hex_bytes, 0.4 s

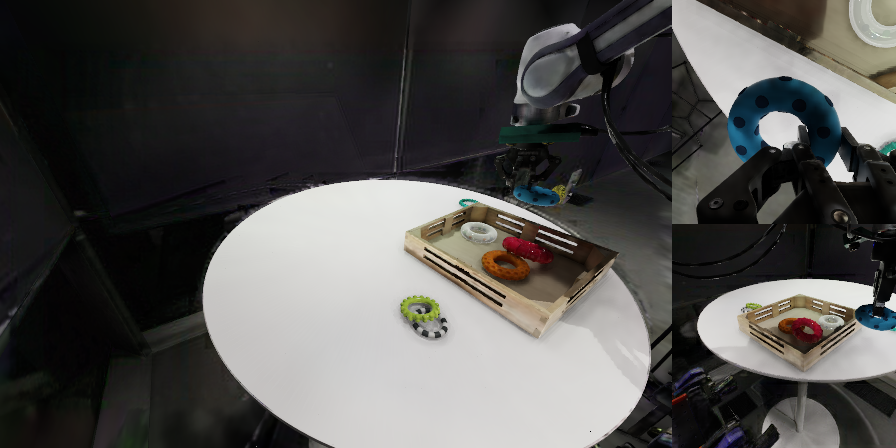R 471 279 637, 10 99 -5, -84 11 54, 30. Camera 379, -2 49 87, 100 4 0

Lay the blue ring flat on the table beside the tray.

704890A4489175C91CFFF
